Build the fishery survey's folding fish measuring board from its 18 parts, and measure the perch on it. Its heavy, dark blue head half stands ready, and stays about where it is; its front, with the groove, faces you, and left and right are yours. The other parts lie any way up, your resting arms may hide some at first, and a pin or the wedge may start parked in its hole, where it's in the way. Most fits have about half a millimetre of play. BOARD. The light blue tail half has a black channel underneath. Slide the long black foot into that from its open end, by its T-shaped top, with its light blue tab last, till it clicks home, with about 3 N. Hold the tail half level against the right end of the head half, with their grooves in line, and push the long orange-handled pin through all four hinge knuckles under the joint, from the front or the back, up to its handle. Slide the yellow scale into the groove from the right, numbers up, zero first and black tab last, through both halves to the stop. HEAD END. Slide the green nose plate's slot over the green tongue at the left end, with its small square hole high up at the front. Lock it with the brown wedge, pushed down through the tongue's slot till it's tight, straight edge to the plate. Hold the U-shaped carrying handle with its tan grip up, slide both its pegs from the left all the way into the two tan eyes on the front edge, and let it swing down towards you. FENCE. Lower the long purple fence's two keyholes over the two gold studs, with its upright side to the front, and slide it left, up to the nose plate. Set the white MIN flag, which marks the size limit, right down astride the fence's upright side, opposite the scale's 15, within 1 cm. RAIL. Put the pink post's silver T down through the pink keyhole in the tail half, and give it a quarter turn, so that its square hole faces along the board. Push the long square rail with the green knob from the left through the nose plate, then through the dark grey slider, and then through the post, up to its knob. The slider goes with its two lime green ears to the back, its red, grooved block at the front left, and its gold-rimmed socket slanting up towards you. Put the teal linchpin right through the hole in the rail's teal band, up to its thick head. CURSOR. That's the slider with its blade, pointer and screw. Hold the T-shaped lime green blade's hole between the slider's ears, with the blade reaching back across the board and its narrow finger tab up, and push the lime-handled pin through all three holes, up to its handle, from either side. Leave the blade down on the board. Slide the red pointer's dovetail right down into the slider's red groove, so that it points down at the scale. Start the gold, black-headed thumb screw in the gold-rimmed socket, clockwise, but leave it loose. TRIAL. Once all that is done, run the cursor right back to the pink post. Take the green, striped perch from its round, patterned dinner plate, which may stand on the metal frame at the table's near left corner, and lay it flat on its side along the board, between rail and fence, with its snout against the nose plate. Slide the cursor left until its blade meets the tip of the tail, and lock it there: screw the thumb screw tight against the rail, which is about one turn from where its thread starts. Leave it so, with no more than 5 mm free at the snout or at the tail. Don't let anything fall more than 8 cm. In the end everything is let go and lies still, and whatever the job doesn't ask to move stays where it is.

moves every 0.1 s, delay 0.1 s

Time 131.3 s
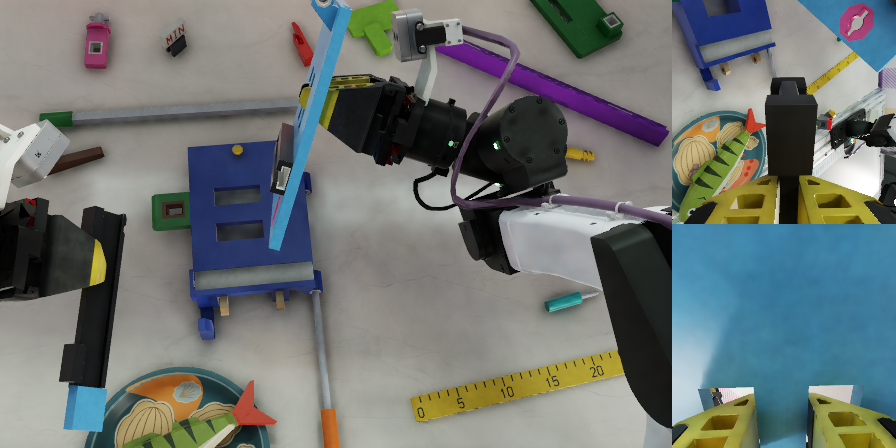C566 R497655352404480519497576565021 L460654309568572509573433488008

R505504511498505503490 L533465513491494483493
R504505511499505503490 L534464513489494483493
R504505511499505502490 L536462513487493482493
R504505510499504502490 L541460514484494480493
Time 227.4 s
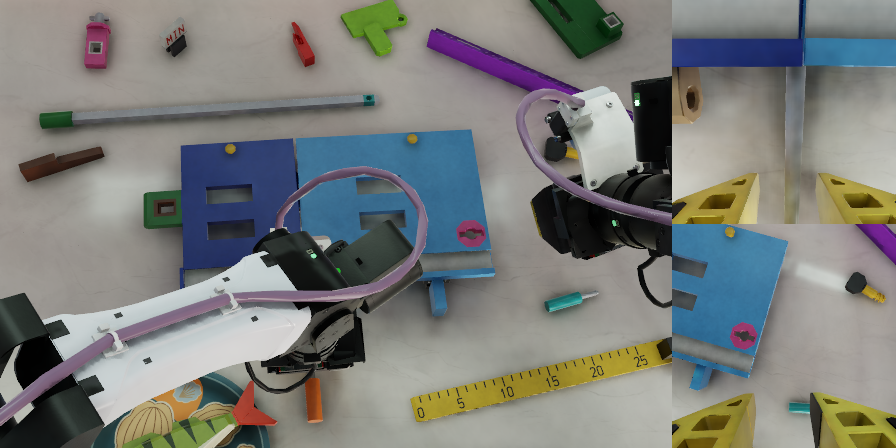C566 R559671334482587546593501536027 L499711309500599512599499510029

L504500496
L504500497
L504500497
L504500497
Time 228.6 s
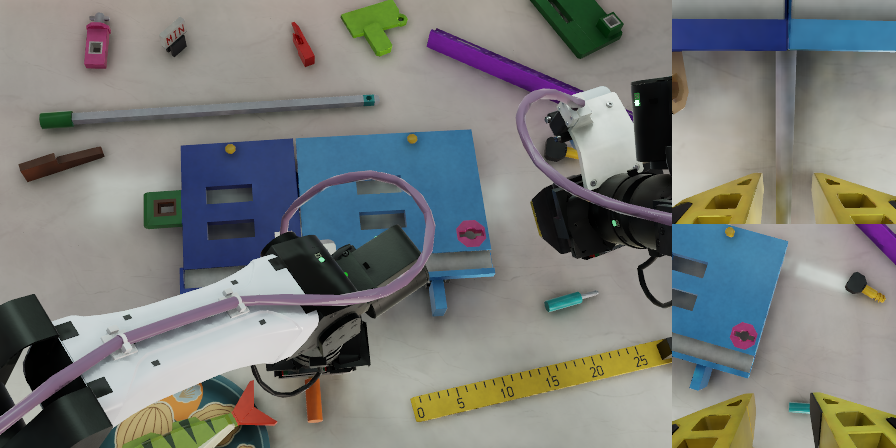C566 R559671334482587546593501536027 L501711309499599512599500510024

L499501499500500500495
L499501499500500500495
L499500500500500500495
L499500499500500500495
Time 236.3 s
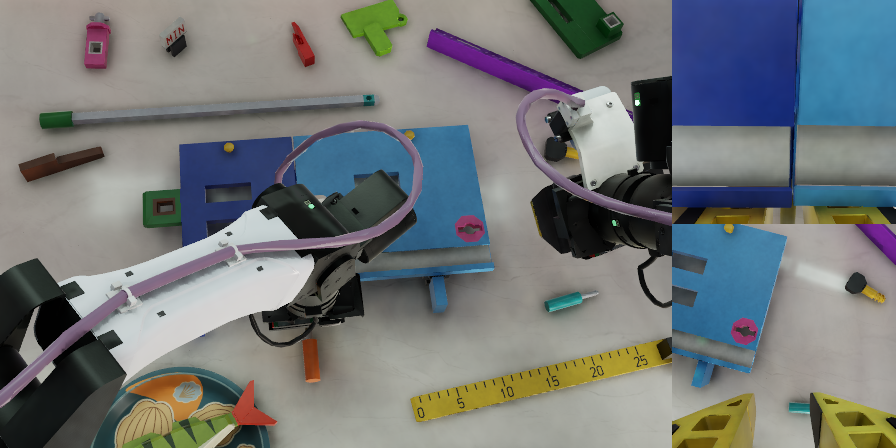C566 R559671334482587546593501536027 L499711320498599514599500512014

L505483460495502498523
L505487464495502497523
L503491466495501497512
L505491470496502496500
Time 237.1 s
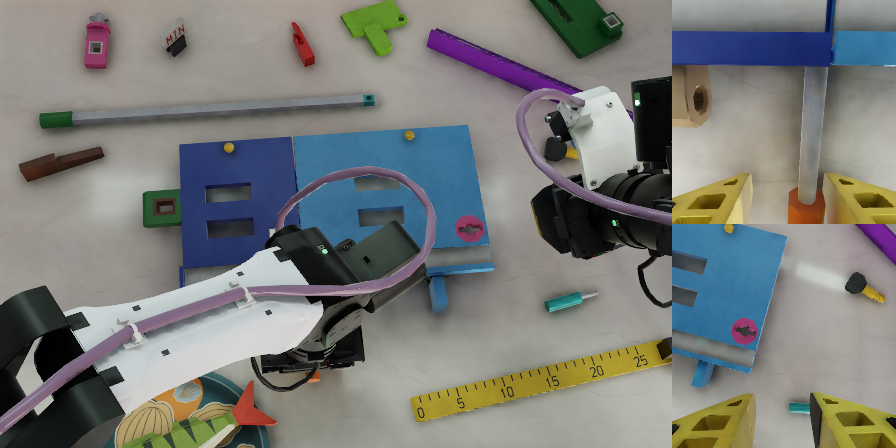C566 R559671334482587546593501536027 L498713309494599510599505512036

L513493483498502493500
L513493483497502493500
L512493484497502494500
L512493484497502494500
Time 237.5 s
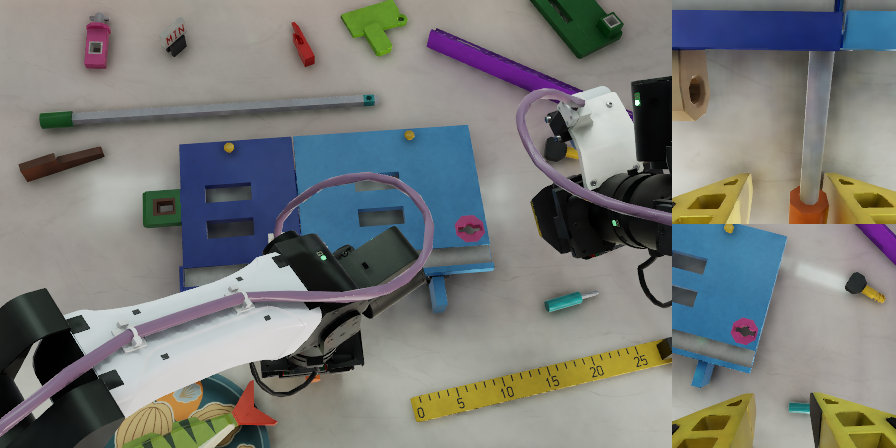C566 R559671334482587546593501536027 L498714309494599511599504512036

L512493484497502494500
L512493484497503494500
L511493484497503494500
L510493485497503495500
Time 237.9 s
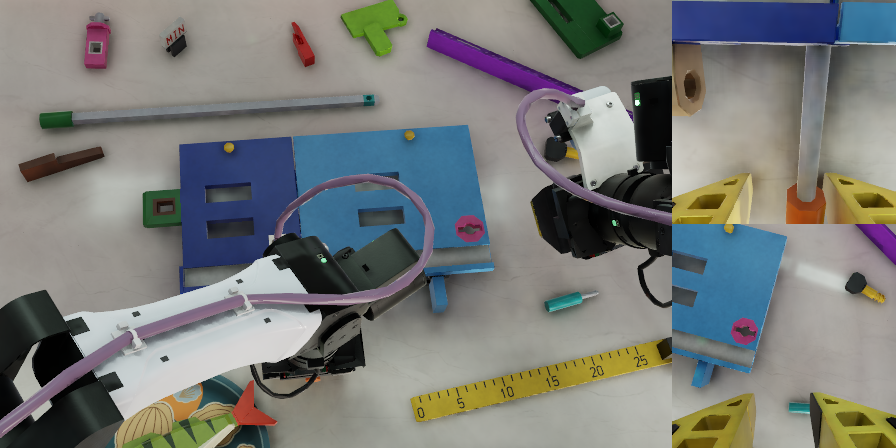C566 R559671334482587546593501536027 L499714308495599511599503512036

L507493490497501496500
L504494496498500497500
L501495500
L500496501
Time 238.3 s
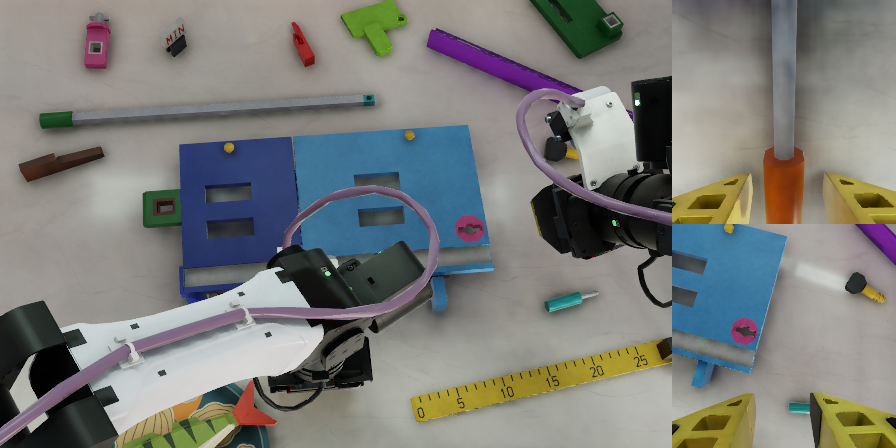C566 R559671334482587546593501536027 L501713304499600508599500510036

L499497502
L498499502
L498499502
L499499502
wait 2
L497498502
L495497503499500502500
L496497503
L496497503
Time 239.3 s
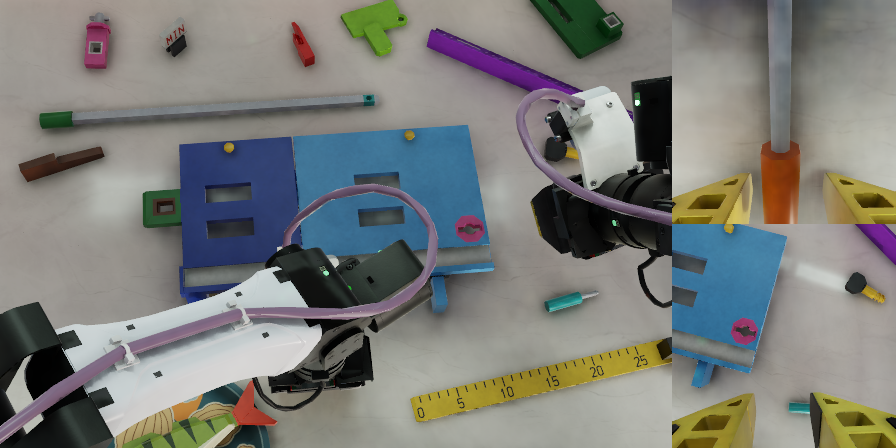C566 R559671334482587546593501536027 L501712304500600508599499510036

L497498503
L497499502
L497499502
L497499502
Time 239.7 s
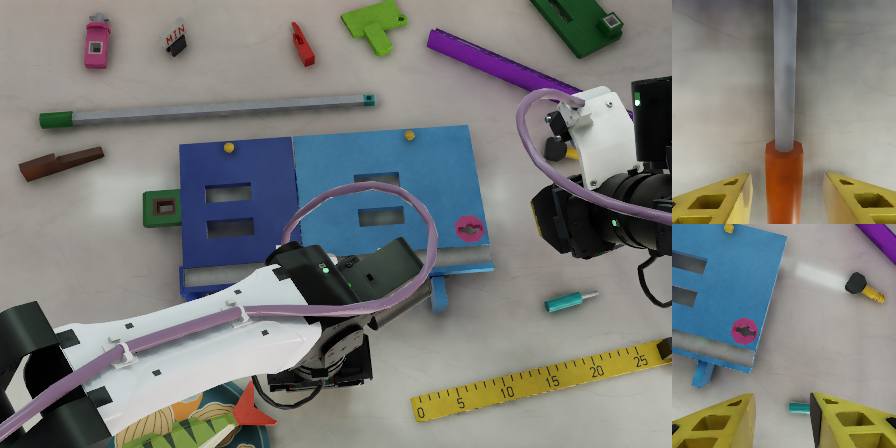C566 R559671334482587546593501536027 L501712304500600507599500510036

L498499502
hold
hold
hold
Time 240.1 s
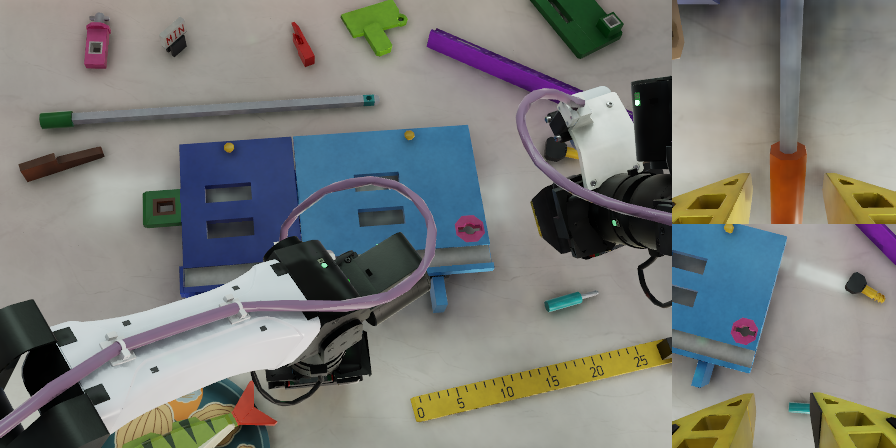C566 R559671334482587546593501536027 L501711305499600507599500511036

hold
L500501500500500500495
L500501500500500500495
L500501500500500500495
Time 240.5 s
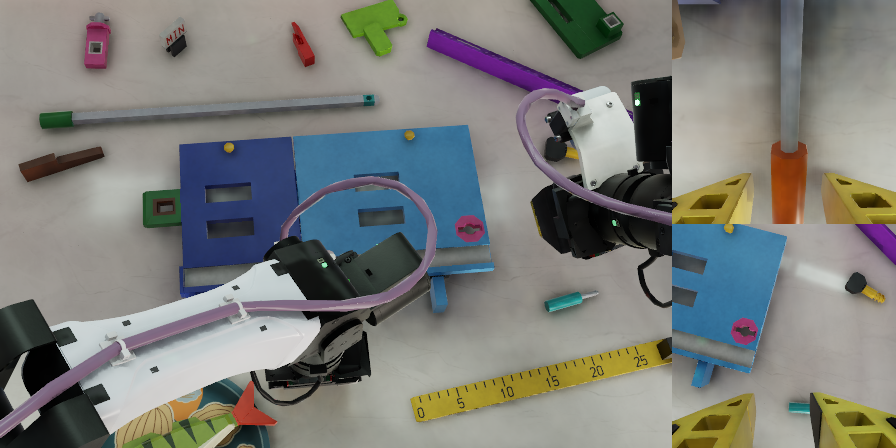C566 R559671334482587546593501536027 L500711305499600507599500510033

L500501500500500500495
L500501500500500500495
L500501500500500500495
L500501500500500500495
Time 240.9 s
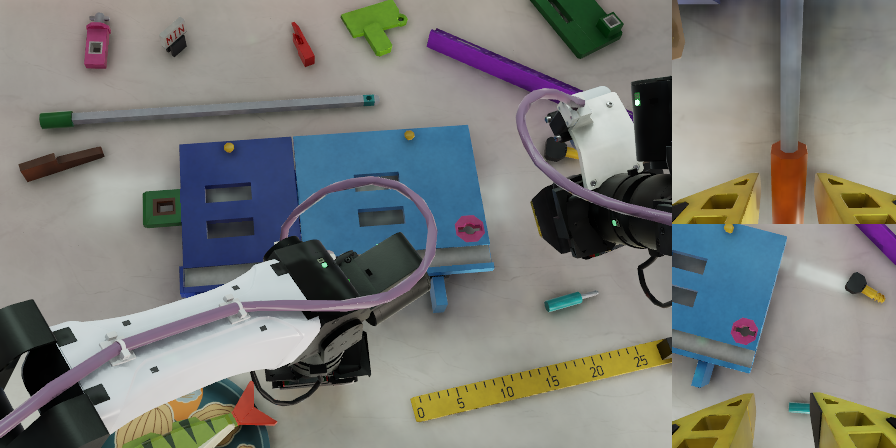C566 R559671334482587546593501536027 L500711305499600507599500510026

L500501500500500500495
L500501500500500500495
L500501500500500500495
L500501500500500500495
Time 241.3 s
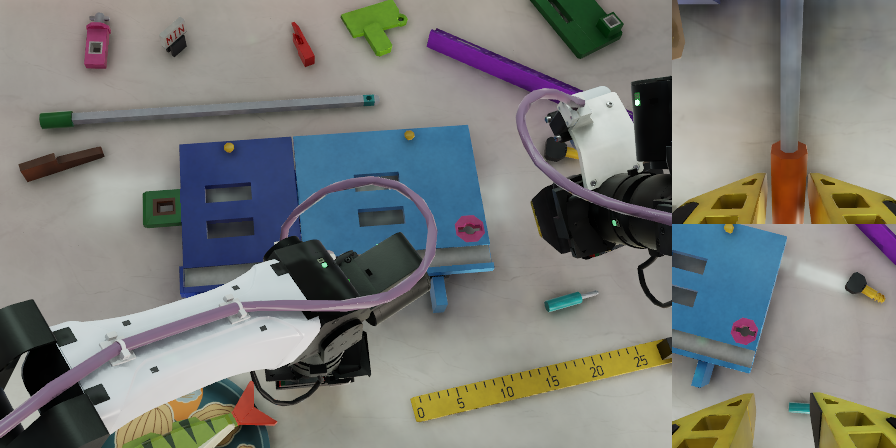C566 R559671334482587546593501536027 L500711305499600507599500510020

L500501500500500500495
L500501500500500500495
L500501500500500500495
L500501500500500500495
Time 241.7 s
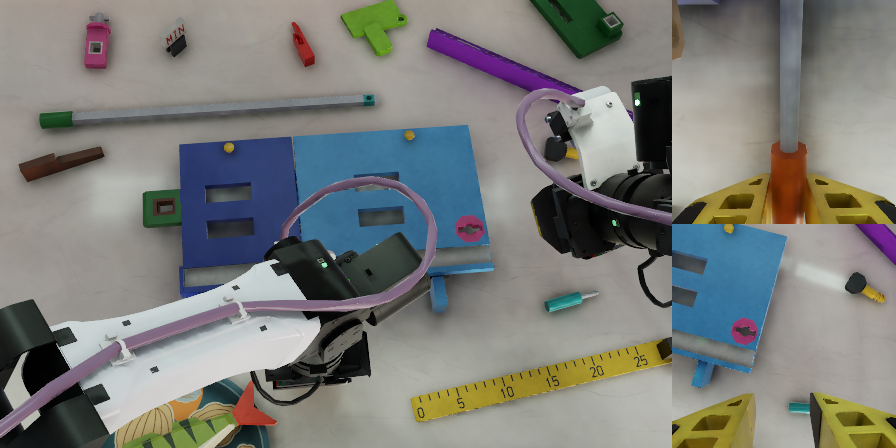C566 R559671334482587546593501536027 L500711305499600507599500510015

L500501500500500500495
L500501500500500500509
hold
hold
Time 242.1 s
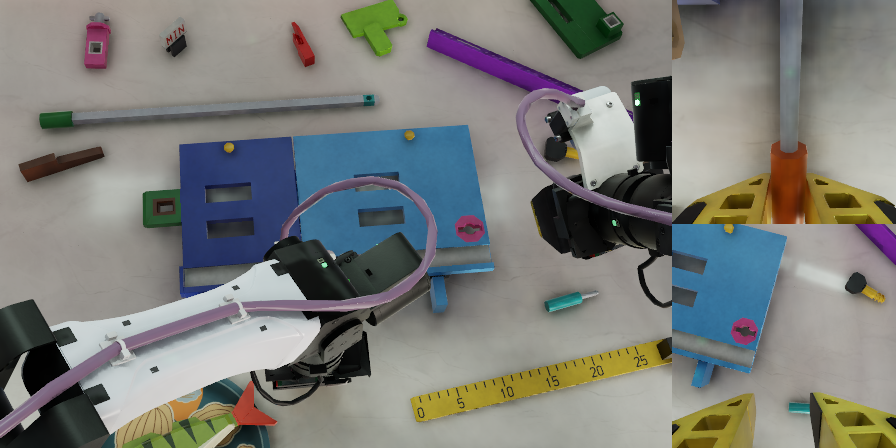C566 R559671334482587546593501536027 L500711305499600507599500510015

hold
L500501503
L500500506501499500500
L500500508
L499500510
L500500510
L500500509
L500501507
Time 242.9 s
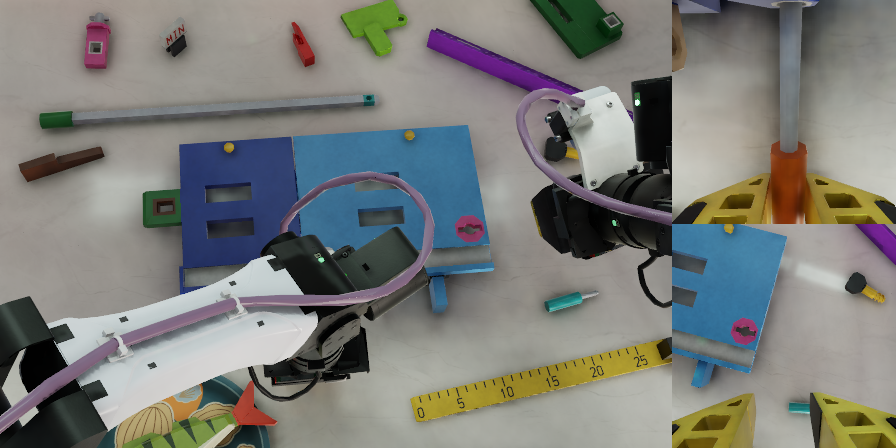C566 R559671334482587546593501536027 L500711306500600507600500510015

L500501507
L500501507
L500501506
L499501504
L499502502
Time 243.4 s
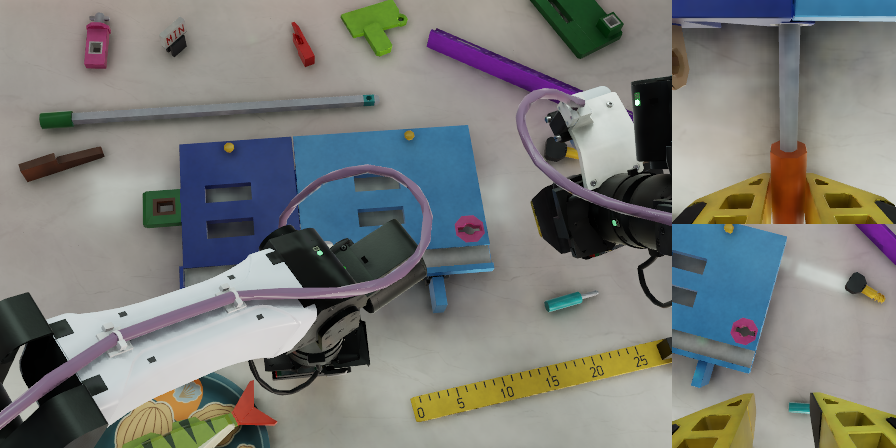C566 R559671334482587546593501536027 L501710307500600507599499511015

hold
hold
hold
hold
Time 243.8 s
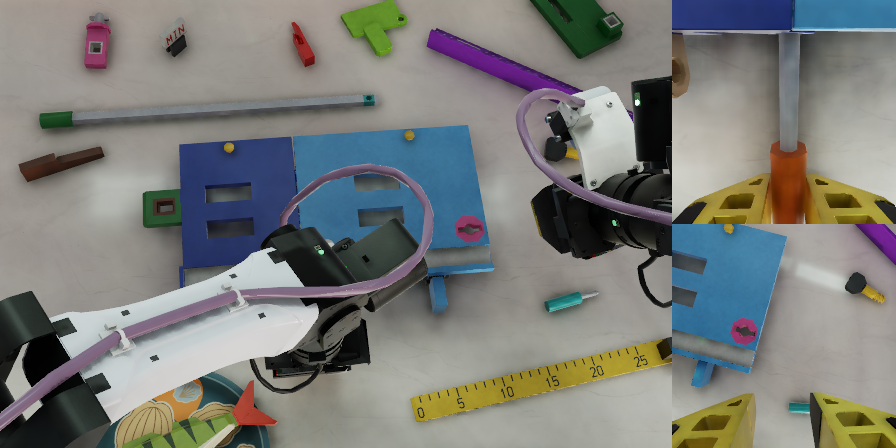C566 R559671334482587546593501536027 L500711308500600508599500511015

hold
L500500502
L500499505
L500499504
L500499507
L500499510
L500499510
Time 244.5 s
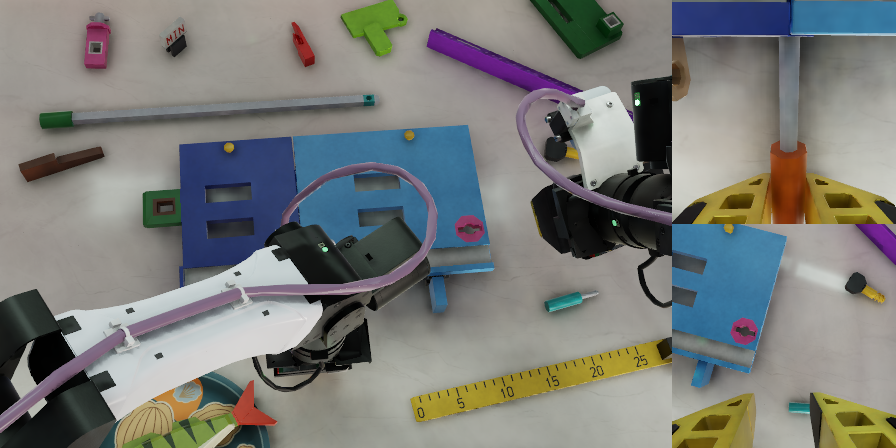C566 R559671334482587546593501536027 L500711308498600507599501511015

L500499509
L500499508
L501499505
L501499505
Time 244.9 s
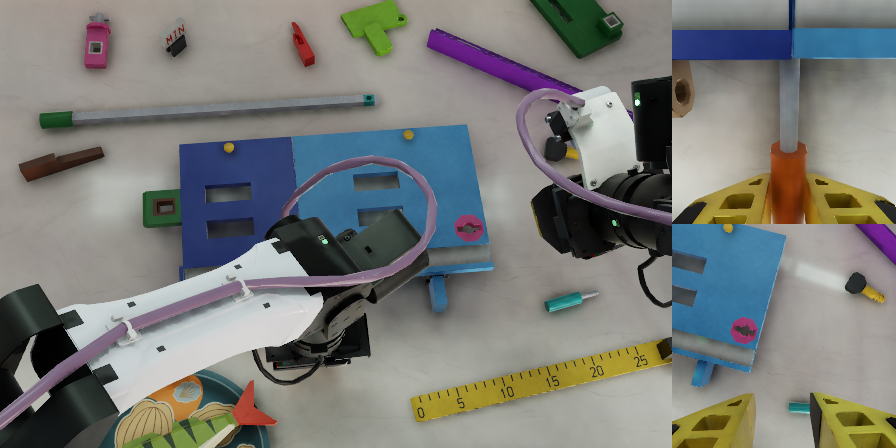C566 R559671334482587546593501536027 L500711309498600507599501511015

L501499505
L501499504
L501499503
L501499502
hold
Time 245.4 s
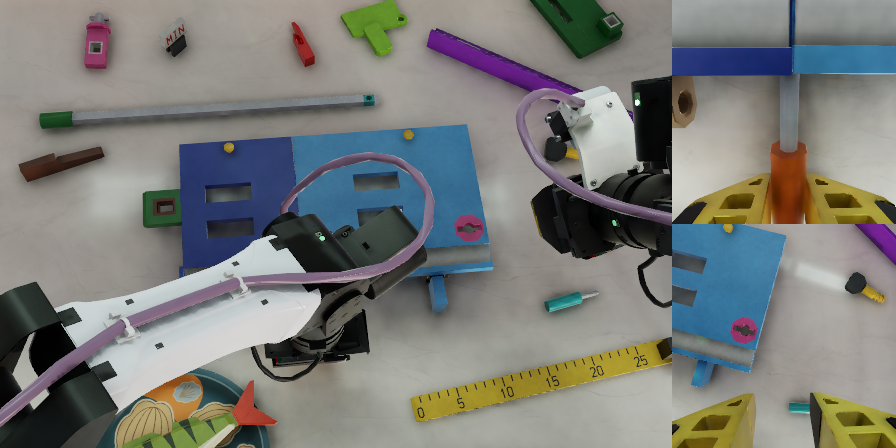C566 R559671334482587546593501536027 L500711310498600508599501511015

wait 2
L500500503
L500500506
L500500506
L500500507
L499500507
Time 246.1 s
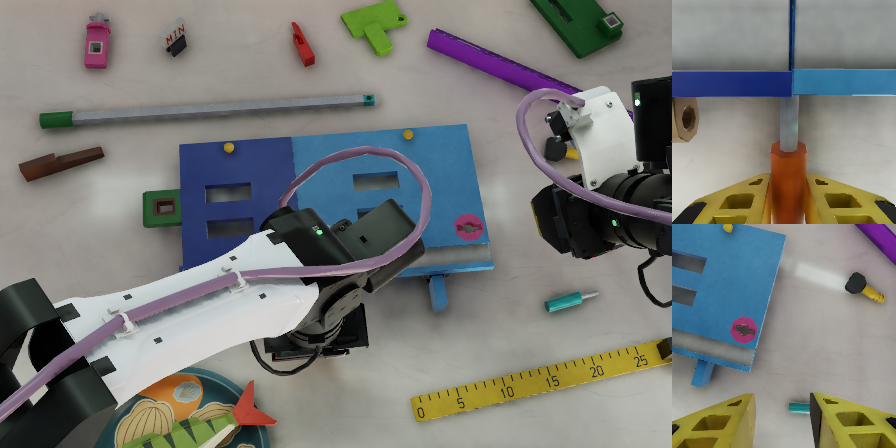C566 R559671334482587546593501536027 L500711312499600508599500511015

L499500506
L500500503
hold
hold
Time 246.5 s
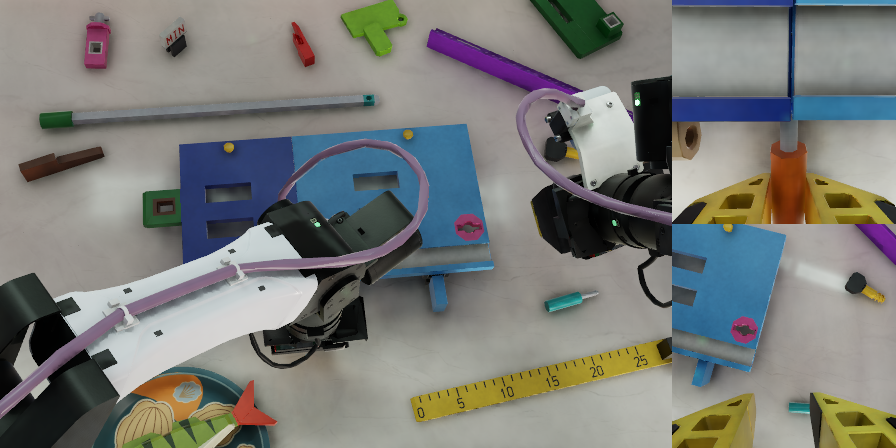C566 R559671334482587546593501536027 L500711313499600508599500511015

hold
L499500504
L499500508
L499499511
L499499511
L499499508
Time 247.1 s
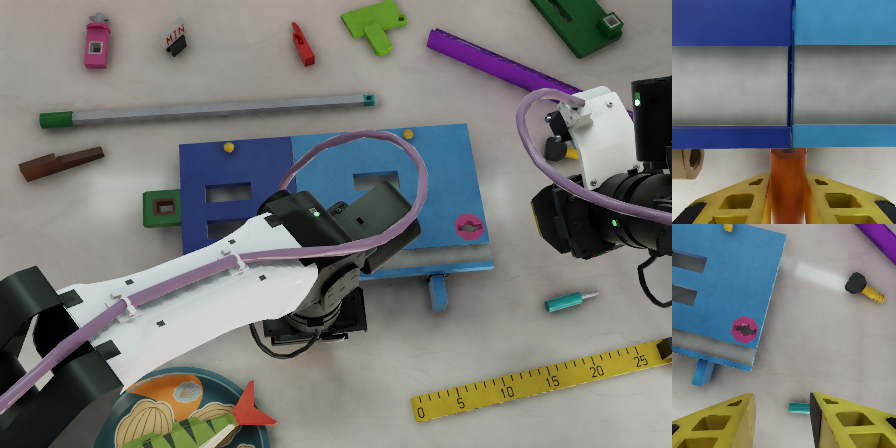C566 R559671334482587546593501536027 L500711316499600508599500511015

L499499506
L499500506
L499500506
L499500503
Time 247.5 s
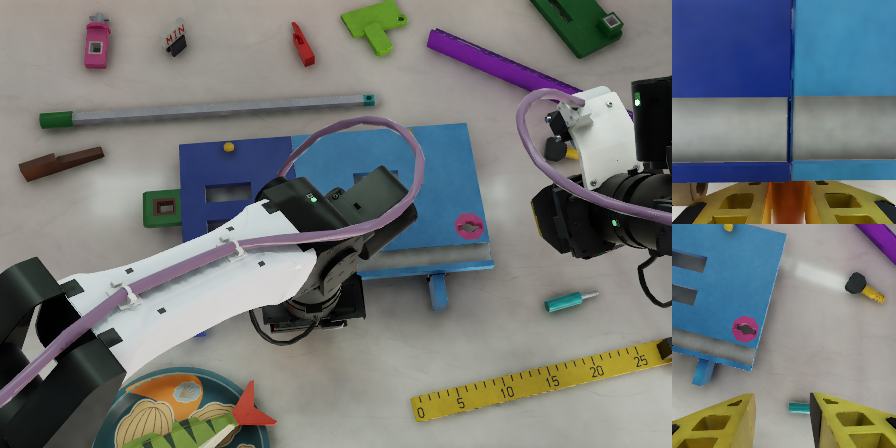C566 R559671334482587546593501536027 L499711319499600508599500511015

hold
hold
hold
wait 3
L500500501500501500514
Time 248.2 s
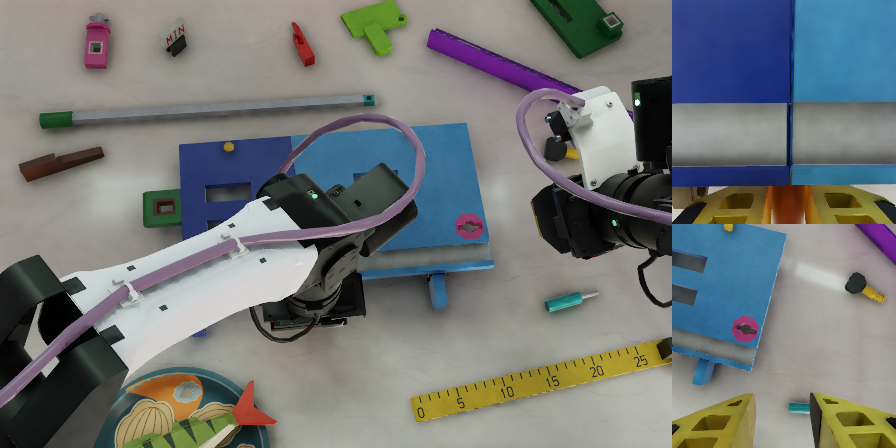C566 R559671334482587546593501536027 L499711319499600507599500511015

L500500501500500500506
L499501499
L498504493
L500504493
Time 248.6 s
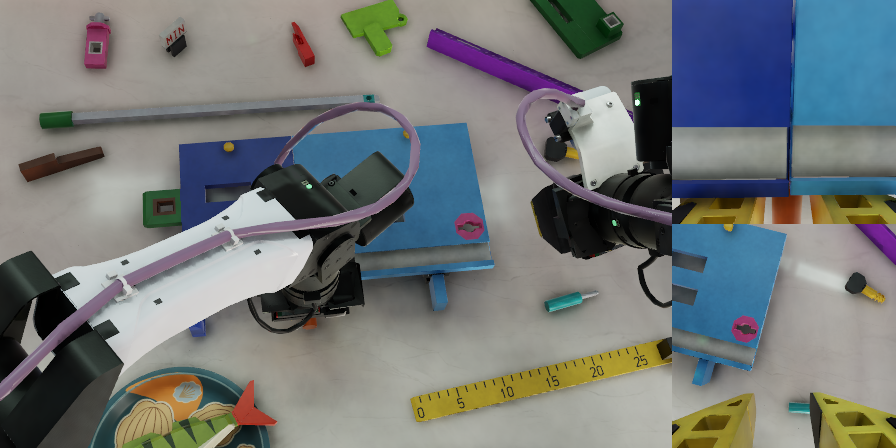C566 R559671334482587546593501536027 L499710321500600509599499512022

L500504493
L500504493
L500497493
L499490494
L499478493499501501500
L500467492
L501456492
L502449492
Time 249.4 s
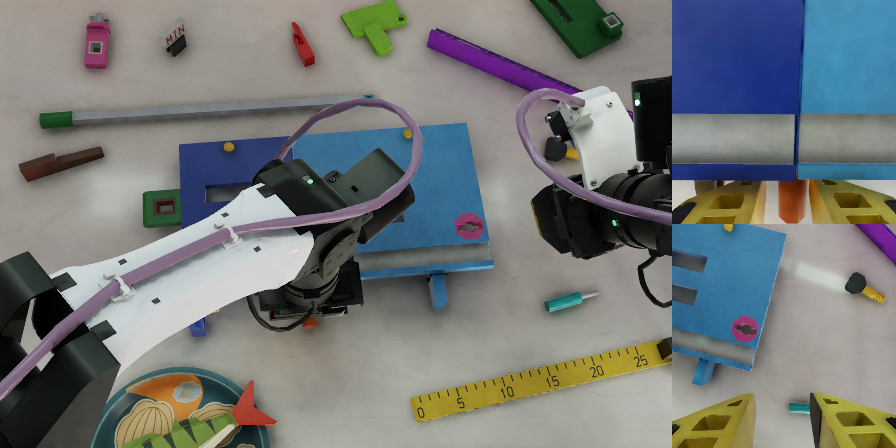C566 R559671334482587546593501536027 L499707321498600507599501512022

L501457492
L499467491
L498474491
L500476493
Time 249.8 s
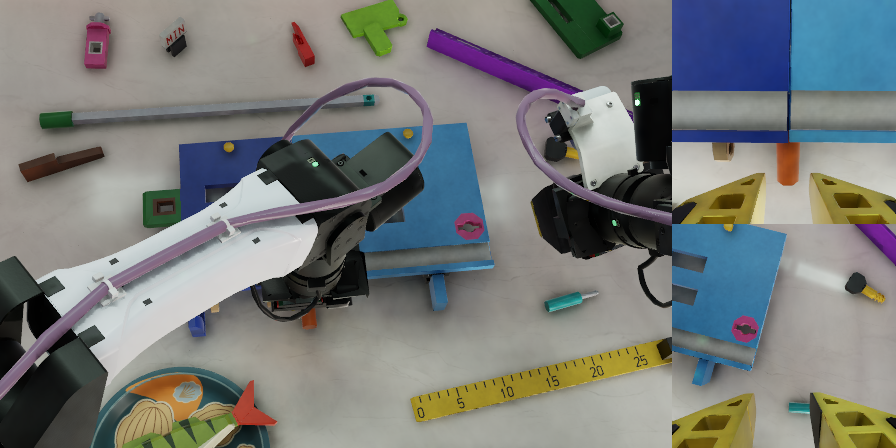C566 R559671334482587546593501536027 L499701320497600506599502511022

L502476495502501497500
L503475495502501496500
L504477497502501496500
L503483499502500497500
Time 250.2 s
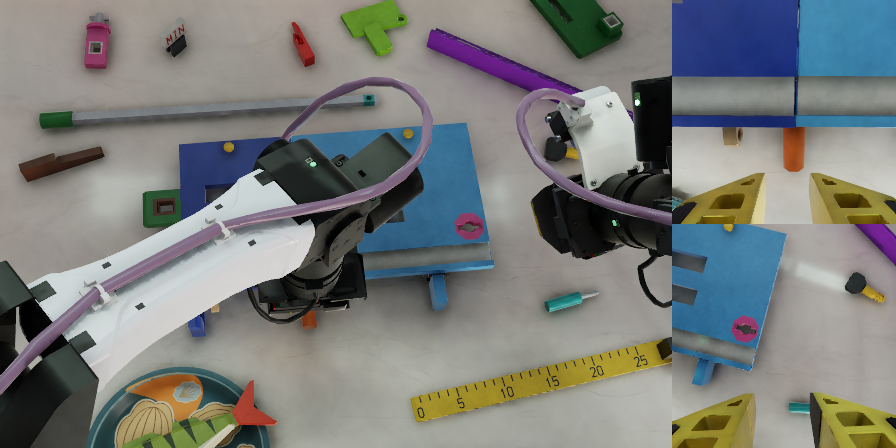C566 R559671334482587546593501536027 L498698319497600507599502511022

L502493499
L500502498
L500504499
L500504499
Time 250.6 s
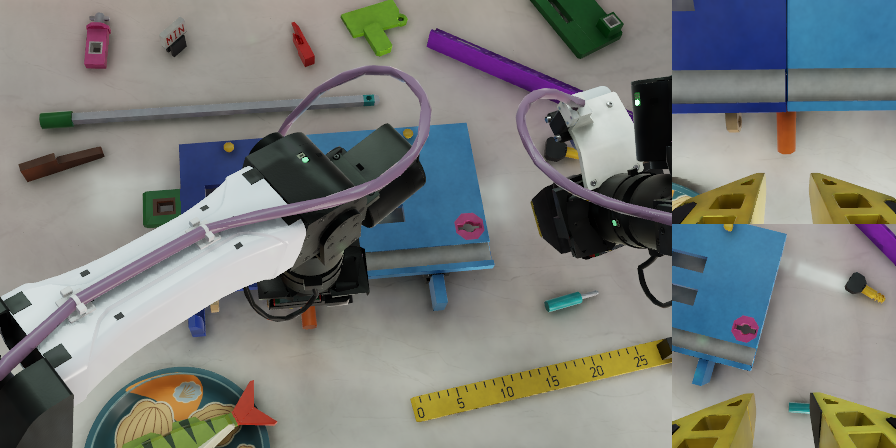C566 R559671334482587546593501536027 L499694319500600509599500510022

L500504500
L500504500
L500504500
L500504500
L500504500
L500504500
L500504500
R496506493498493497527 L497504505498507500508
R492511487497486494527 L493504510497514499508
R489517481495480491514 L491504514497520499505
R488523475493476489500 L489504517497525499500
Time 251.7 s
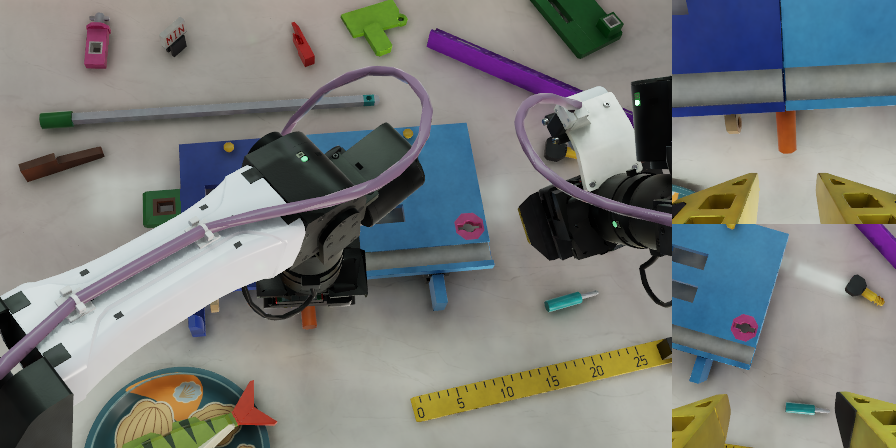C566 R558671334482587546591498540053 L499694320500600508600499504029

R487527470492474488500 L489504518498527499500
R488529467491473487500 L491504517498529499500
R489528467491473487500 L492504517498530498500
R489526467492472487500 L493504518498530498500
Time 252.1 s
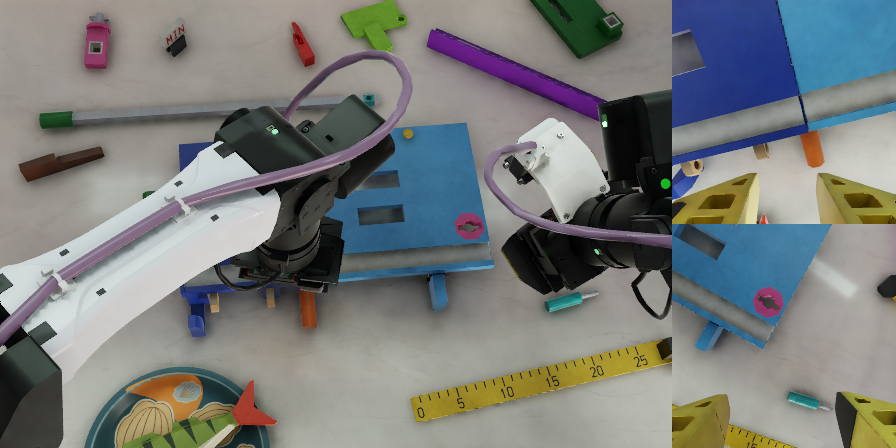C566 R554677328480591538579492561053 L494694324502600506598500482029

R491526468492472487500 L492505519499530497500
R492526467492472487500 L492505518499530497500
R492526467491473488500 L492505517499531497500
R492527467491473488500 L492505518500531497500
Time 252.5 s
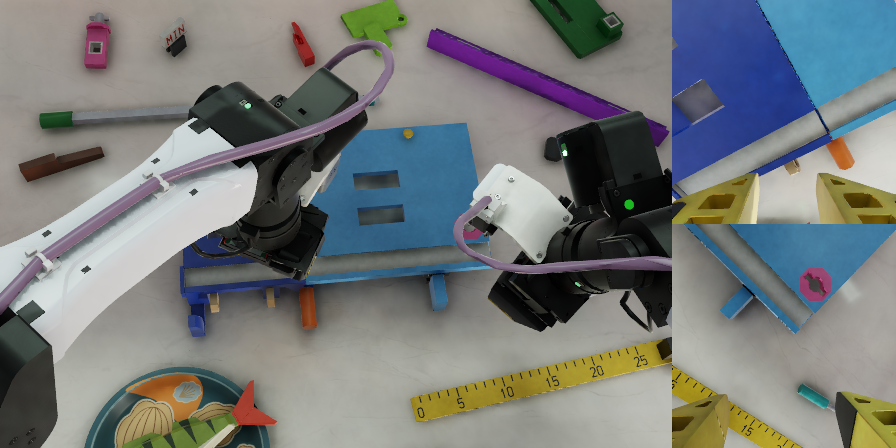C566 R550682322481594529560487579053 L490694329504600505590498457029

R493527467491472488500 L492505519500531496500
R494528466490472487500 L492505519500530496500
R495527467490472487500 L492504520501530496500
R495527466490472488500 L492504519502530496500
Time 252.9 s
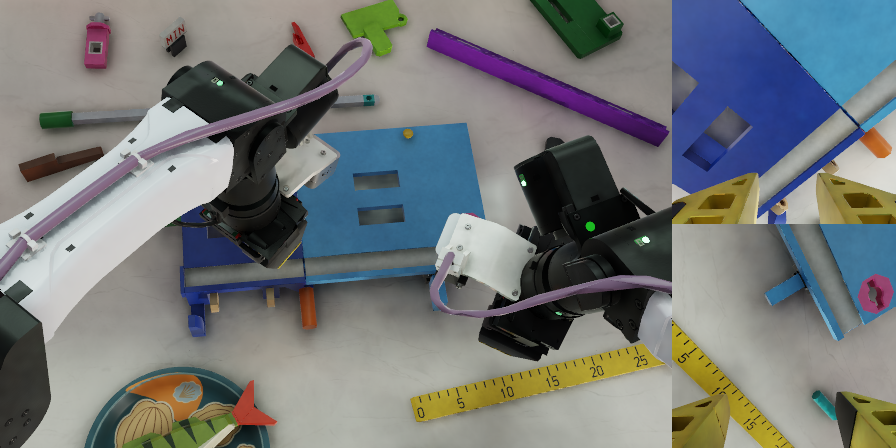C566 R546687316484596521536486592053 L486695333506600503576497435029

R496527466490472488500 L492504518502531495500
R497527465490472488500 L492504519502531495500
R498526465490472488500 L492504520502531495500
R499525466490474488500 L493504520503529495500
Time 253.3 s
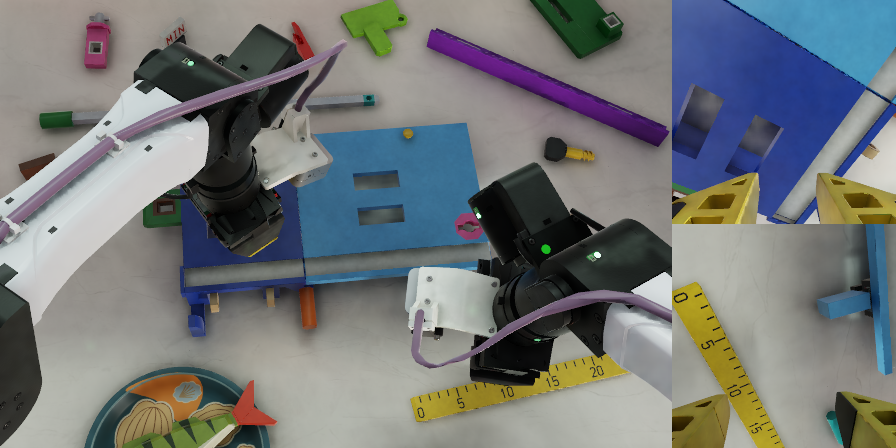C566 R542693309488598513510488599053 L482695337509600502556497417029

R502519472492480490500 L496504515502523495500
R503517474492483491500 L497504513502521495500
R505516476492485491500 L498503513502519495500
R505516475492485491500 L498503514502517495500
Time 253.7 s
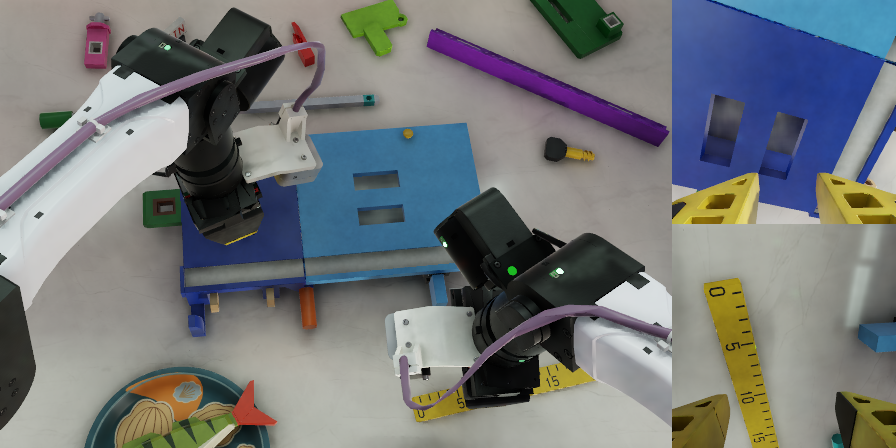C566 R540697305492599508490491599053 L479695340510599502538498407029

R506516476492487492500 L498503514502515495500
R507512479493490493500 L498504513502515495500
R508510482494494494500 L498504513502515495500
R508508484494495494500 L498504513502515495500
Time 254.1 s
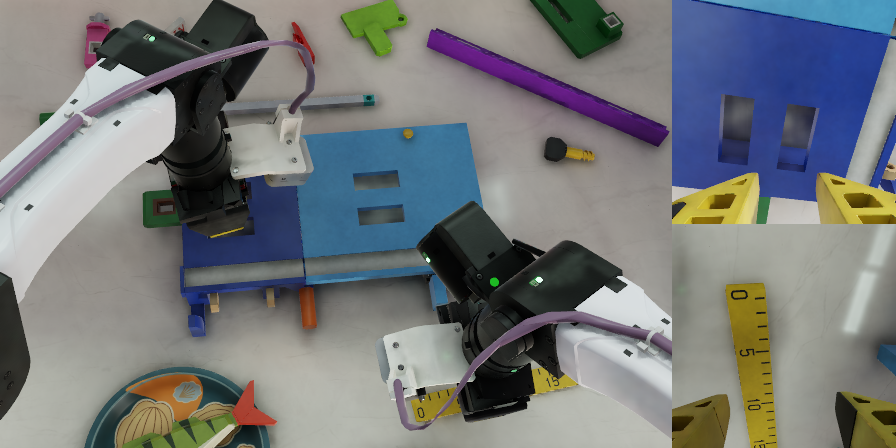C566 R539699302494600506480493598053 L477694342512599502525499403029

R509508484494496495500 L499504514502514495500
R509508484494497495500 L501504512502511495500
R509508484494497495500 L503504510501507496500
R508506486495498495500 L504504508501505496500
